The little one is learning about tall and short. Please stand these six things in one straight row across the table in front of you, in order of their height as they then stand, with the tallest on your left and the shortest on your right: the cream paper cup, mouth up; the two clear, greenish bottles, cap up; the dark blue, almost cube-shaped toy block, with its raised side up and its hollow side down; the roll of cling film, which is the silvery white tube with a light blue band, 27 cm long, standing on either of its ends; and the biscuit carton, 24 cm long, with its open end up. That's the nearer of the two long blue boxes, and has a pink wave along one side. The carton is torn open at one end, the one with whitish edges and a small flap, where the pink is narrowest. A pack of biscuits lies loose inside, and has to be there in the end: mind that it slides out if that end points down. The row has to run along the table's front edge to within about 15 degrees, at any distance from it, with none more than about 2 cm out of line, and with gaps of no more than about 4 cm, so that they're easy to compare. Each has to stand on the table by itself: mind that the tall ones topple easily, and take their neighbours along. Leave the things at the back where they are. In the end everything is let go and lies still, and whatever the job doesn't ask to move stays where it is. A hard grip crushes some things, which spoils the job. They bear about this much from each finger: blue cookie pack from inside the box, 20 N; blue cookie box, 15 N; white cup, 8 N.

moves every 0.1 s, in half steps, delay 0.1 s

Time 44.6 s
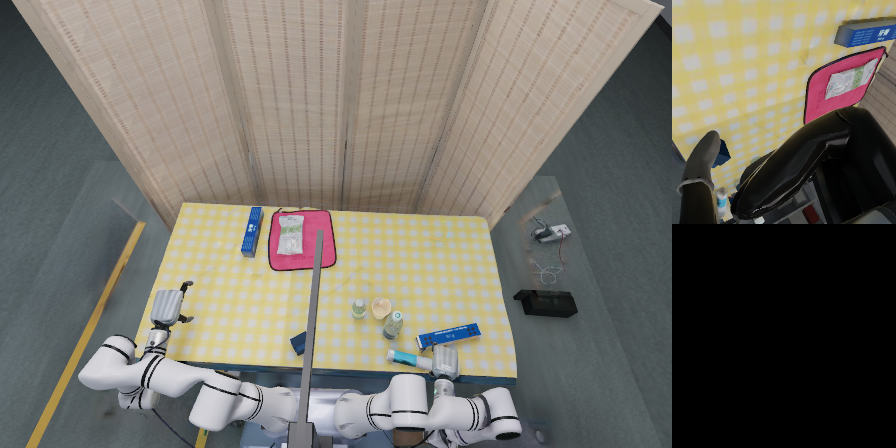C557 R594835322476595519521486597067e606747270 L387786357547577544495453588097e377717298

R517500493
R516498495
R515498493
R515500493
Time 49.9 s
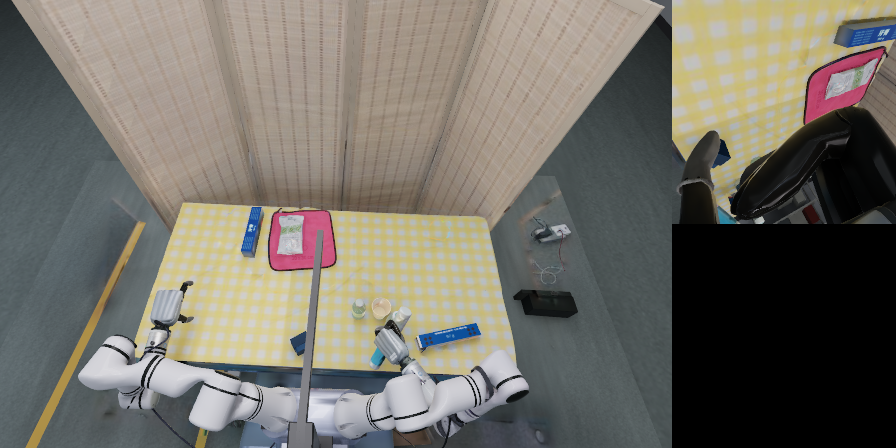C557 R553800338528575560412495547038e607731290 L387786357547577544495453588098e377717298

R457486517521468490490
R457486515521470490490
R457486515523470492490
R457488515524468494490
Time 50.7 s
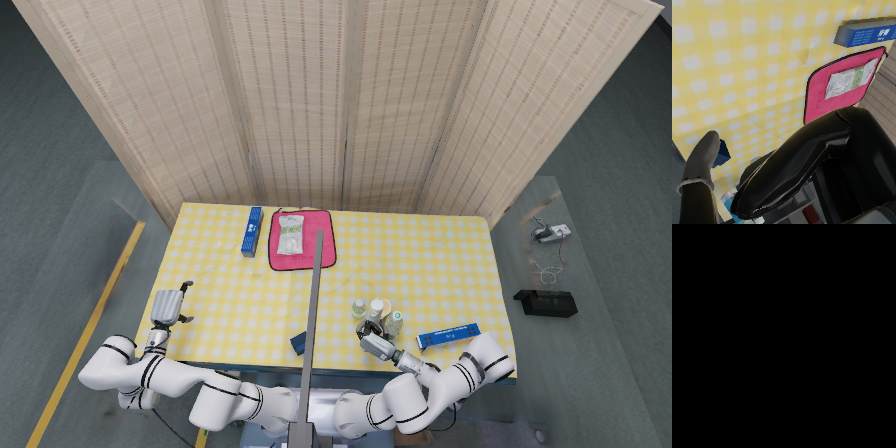C557 R536795344502549587400498503038e602734302 L387786357547577544495453588098e377717298

R455488518524470500490
R449494518518476501490
R445498520514482501490
R439504521510488501490
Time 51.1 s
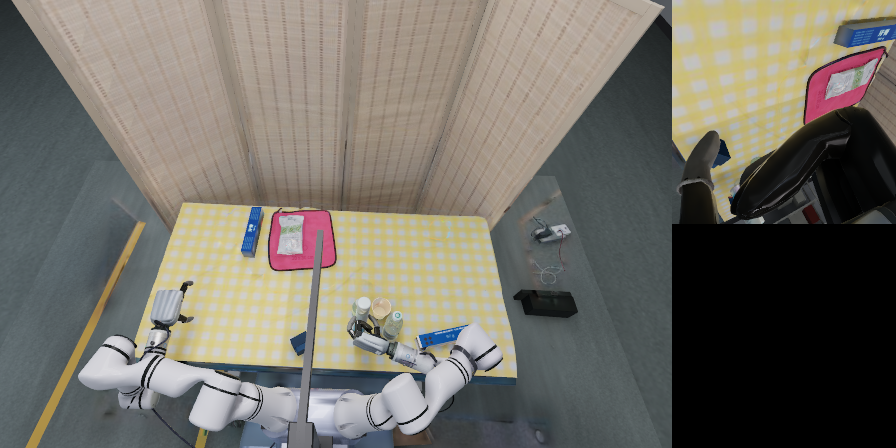C557 R526793348485536592401500485038e598737309 L387786357547577544495453588098e377717298

R437510521506492502490
R436512523504494502490
R434512525504496500490
R434512525504496500490e475528518
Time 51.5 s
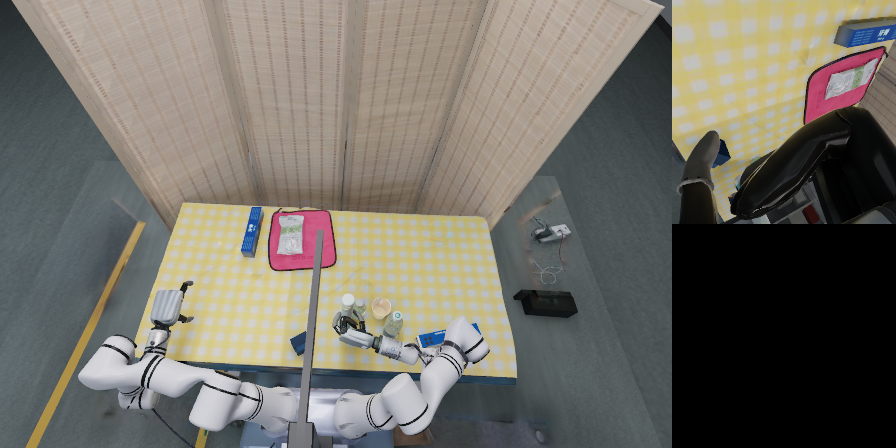C557 R514795353480532593402500479038e592742314 L387786357547577544495453588098e377717298

R434512523e473532516
R434514523502496502490
R434514523504496502490
R434514523504496502490
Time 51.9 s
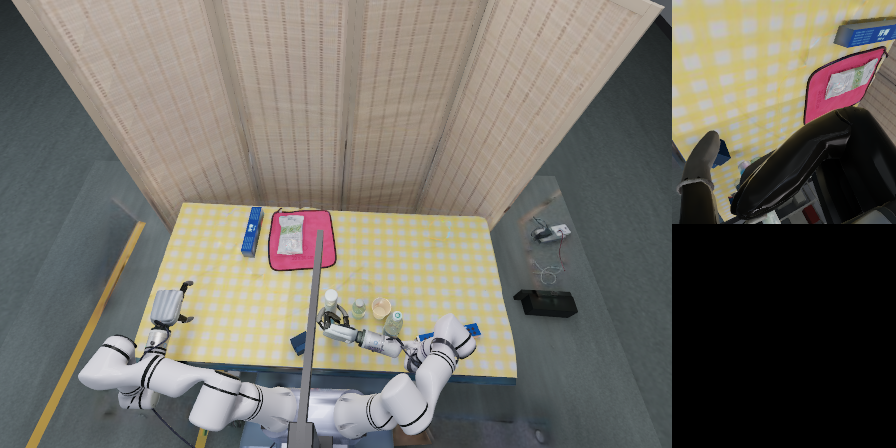C557 R500798357478531593403500477038e586748318 L387786357547577544495453588098e377717298

R434512523
R434512523502496502490
R434512523502496502490
R434512523504496500490
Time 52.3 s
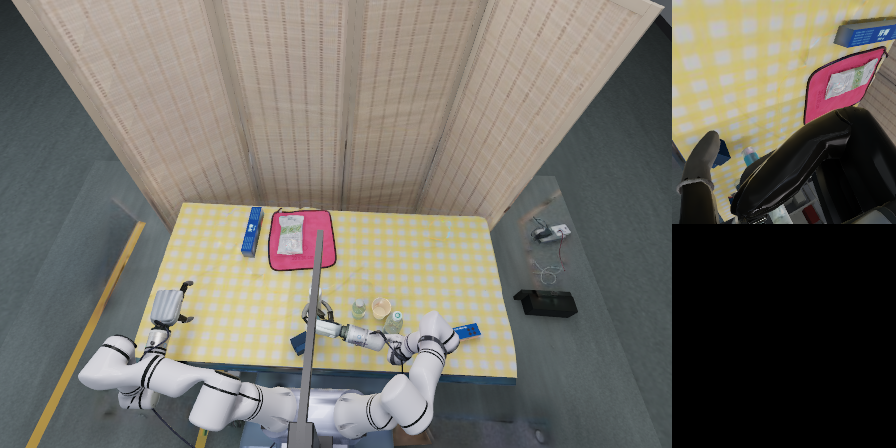C557 R487801362476529593403500475038e578754322 L387786357547577544495453588098e377717298

R437512521
R459508515
R469510510502498502490
R471514512
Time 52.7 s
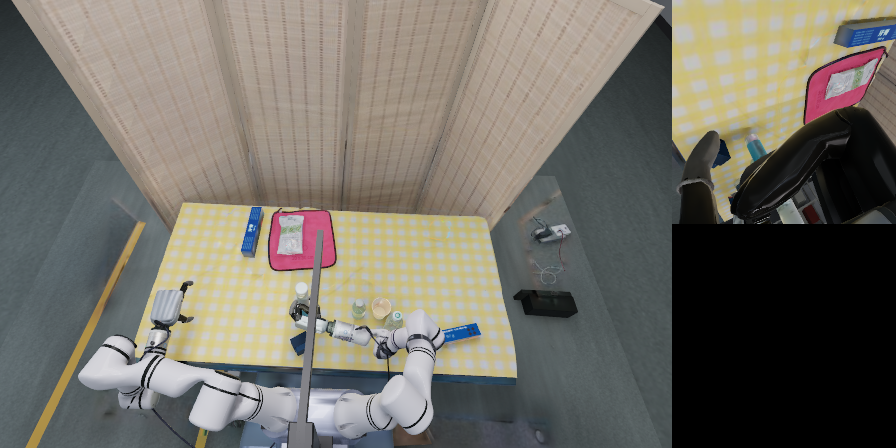C557 R477804366474527593404500473038e570758325 L387786357547577544495453588098e377717298

R471512508
R480506506500498500490
R486510505
R488512505
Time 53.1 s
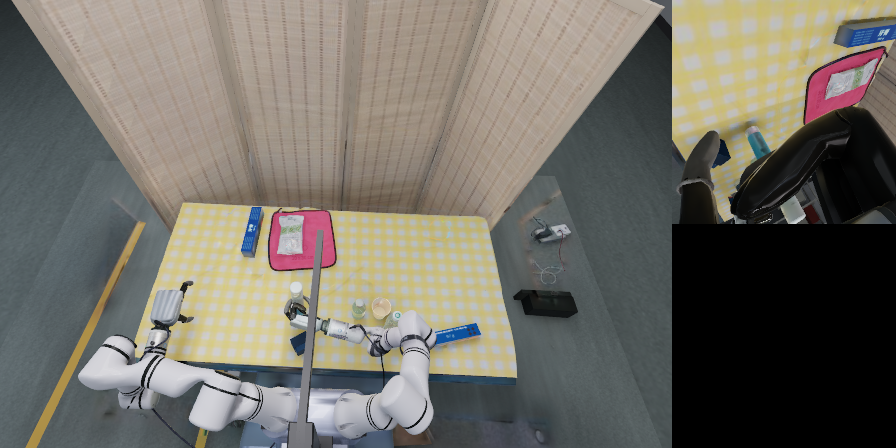C557 R473806368473527592404501472038e565761325 L387786357547577544495453588098e377717298

R486510503502498502490
R488508503
R492506501
R494510498
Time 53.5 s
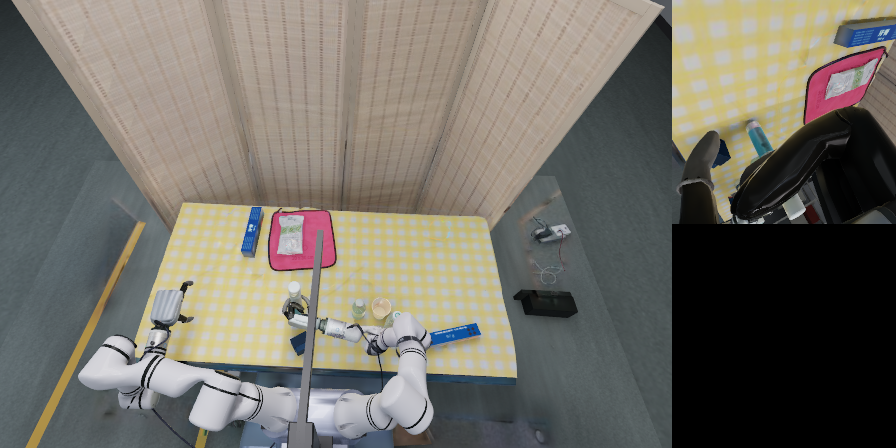C557 R471808369473526593404500472038e562763325 L387786357547577544495453588098e377717298

R496512498
R498510496
R498504496
hold
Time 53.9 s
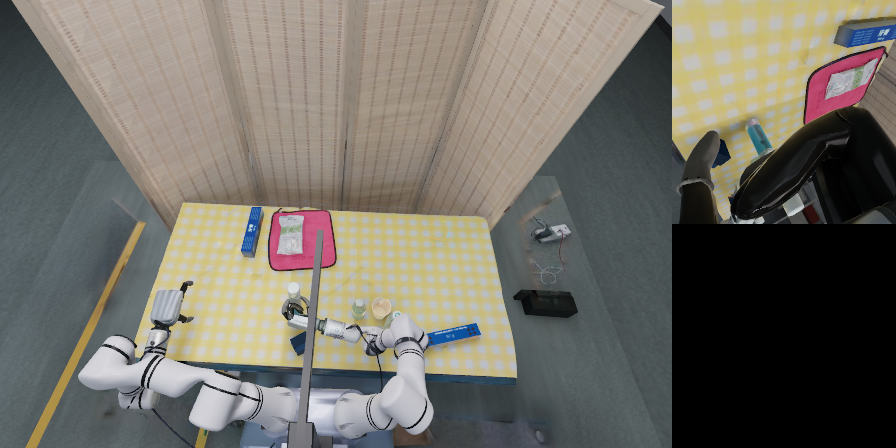C557 R470810369473526593404500471038e560764324 L387786357547577544495453588098e377717298

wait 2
R502502498
R502504496
R502504496
hold
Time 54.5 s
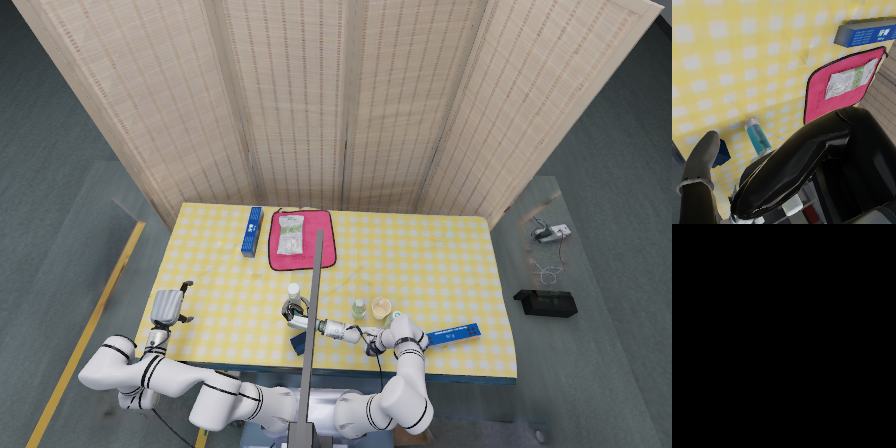C557 R470811368472526592404500471038e560765324 L387786357547577544495453588098e377717298

R500500500500500500532
R500500500500500500532
R500500500500500500518
R500500500500500500505
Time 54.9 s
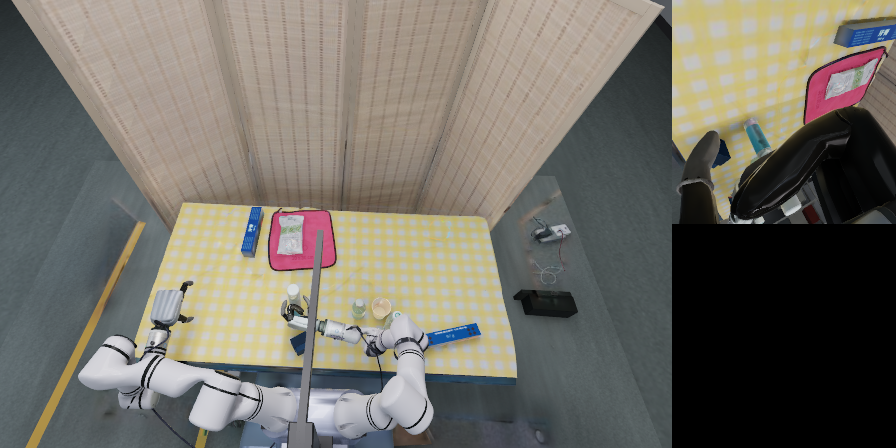C557 R470811368472526592404500471058e560765324 L387786357547577544495453588098e377717298

hold
hold
hold
R502498494
R505494488
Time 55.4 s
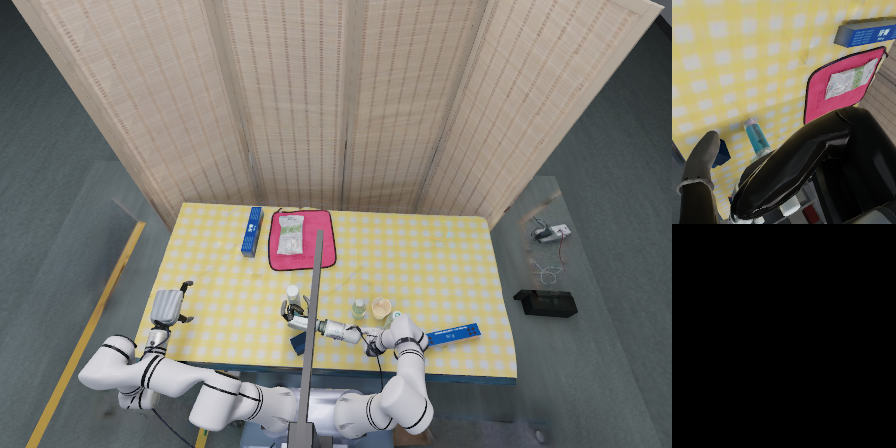C557 R470810368472526592404500471059e561765324 L387786357547577544495453588098e377717298

R512492475
R515490467
R525488458
R535486455
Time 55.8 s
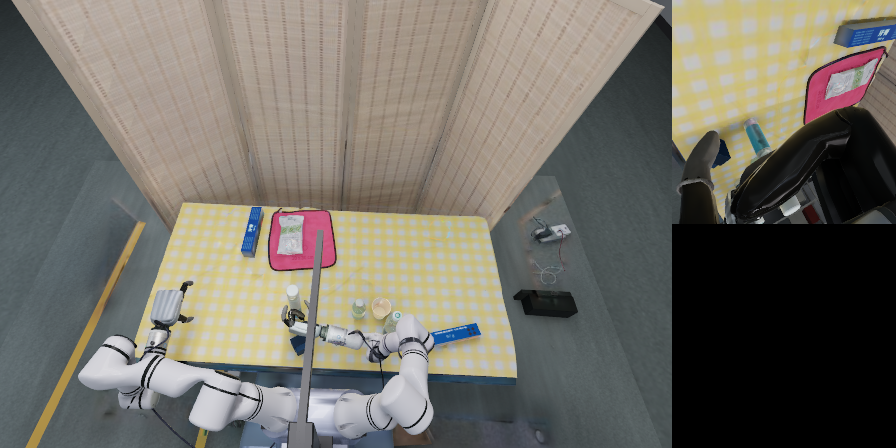C557 R472808362472526593404500471059e565763323 L387786357547577544495453588098e377717298

R547488460
R556490468498504498500
R564492475
R568492475496504500500
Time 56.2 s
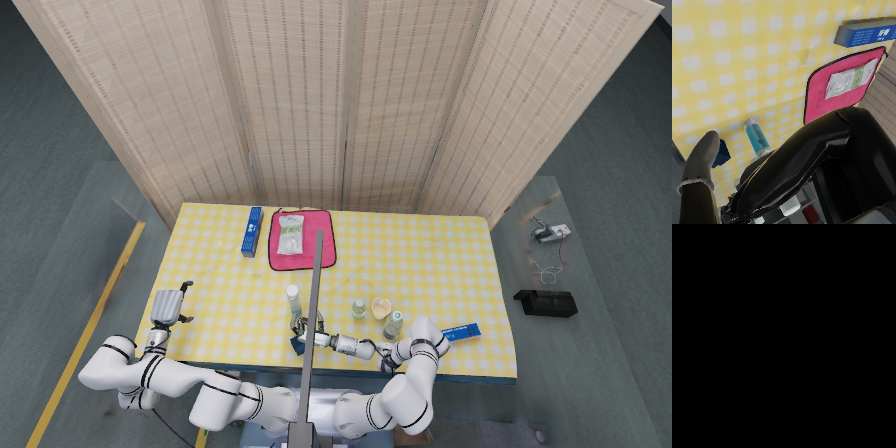C557 R482806354473526593404500472059e575760320 L387786357547577544495453588098e377717298

R570492477
R568492477
R569494479500504498500
R568492477
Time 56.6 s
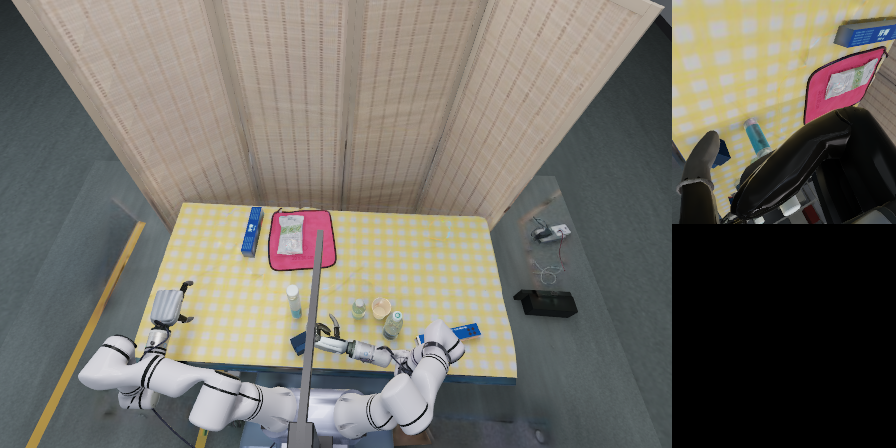C557 R495804349475527593403500474059e584756316 L387786357547577544495453588098e377717298

R568492477498504500500
R570492477
R570492477498502498505
R570494477498504498505
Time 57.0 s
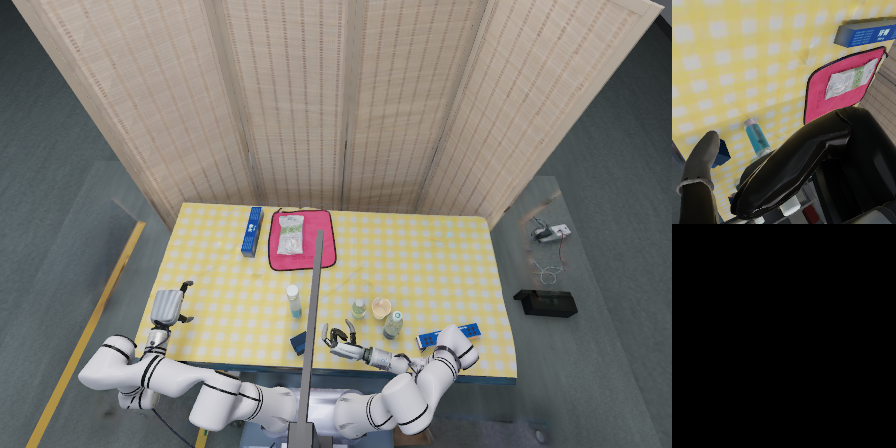C557 R509802344477528593403500476059e591752311 L387786357547577544495453588098e377717298

R569494479
R568494477498504498500
R569496481496508498500
R567498481494512498500
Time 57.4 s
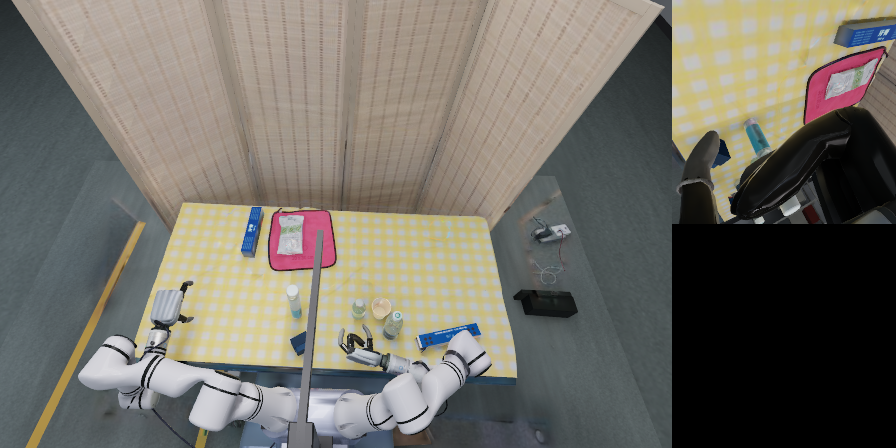C557 R523801339480530593402500479060e597748306 L387786357547577544495453588098e377717298

R567502485492518497500
R565506487488524497500
R564510491486532499500
R564512493484536499500e526490444
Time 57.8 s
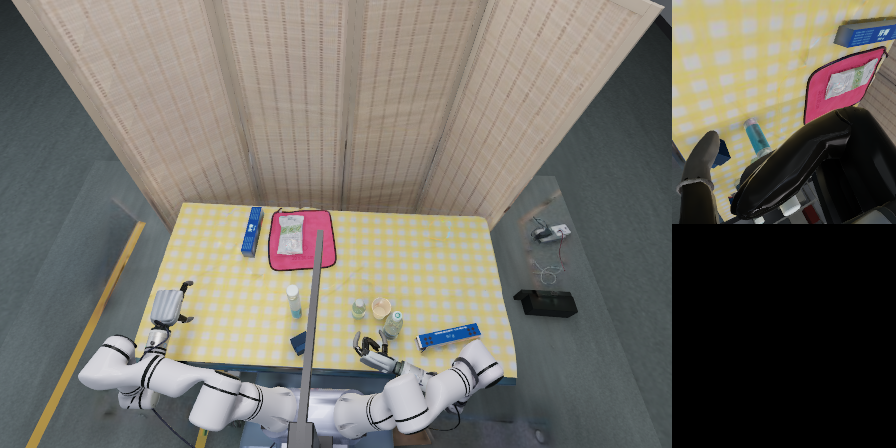C557 R536801336494536593400500493060e602746298 L387786357547577544495453588098e377717298

R562514493482536501500
R564514495482536501500
R562514495482536501500
R562514495484536503500
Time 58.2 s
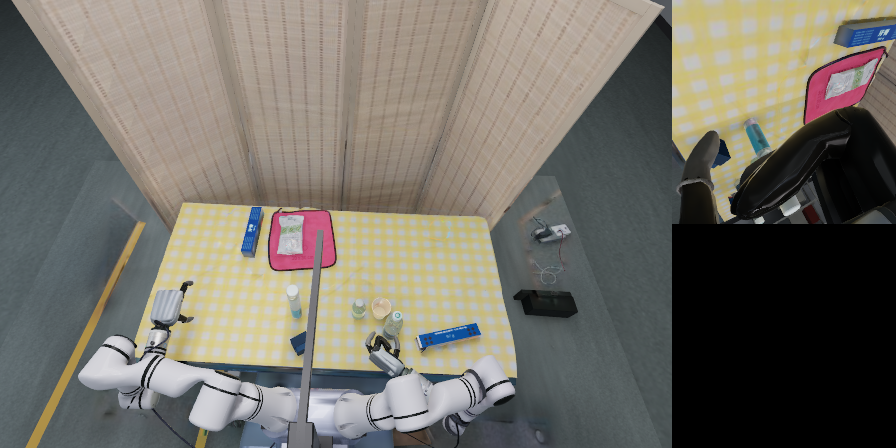C557 R548804335516548586402500519060e605744288 L387786357547577544495453588098e377717298

R562514493484536505505
R564514493484538505500
R564512493485538507500
R562512495485536507500
